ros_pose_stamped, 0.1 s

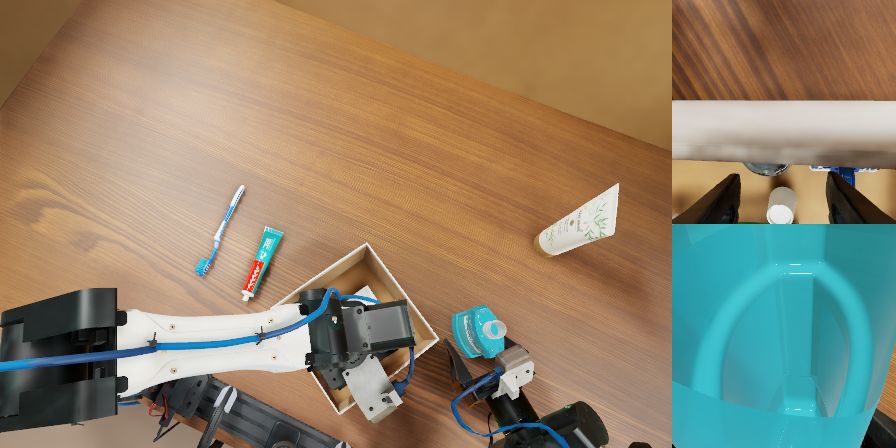R 264 -206 44, 65 72 -24, 73 -68 -4, 69. L 159 -58 48, -6 -30 -95, -86 49 -10, 44. Camera 146 -21 778, 26 12 -96, 42 -91 0
right_pose: {position: {x: 0.2639, y: -0.2056, z: 0.0439}, orientation: {x: -0.727, y: -0.302, z: -0.558, w: 0.261}}
right_gripper: {position: 0.0692}
left_pose: {position: {x: 0.1588, y: -0.0584, z: 0.0478}, orientation: {x: 0.489, y: -0.858, z: 0.118, w: 0.102}}
left_gripper: {position: 0.0436}

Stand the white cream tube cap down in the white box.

right_pose: {position: {x: 0.2726, y: -0.2250, z: 0.0534}, orientation: {x: -0.716, y: -0.323, z: -0.573, w: 0.234}}
right_gripper: {position: 0.0697}
left_pose: {position: {x: 0.1751, y: -0.0509, z: 0.1316}, orientation: {x: 0.487, y: -0.850, z: 0.171, w: 0.103}}
left_gripper: {position: 0.0443}
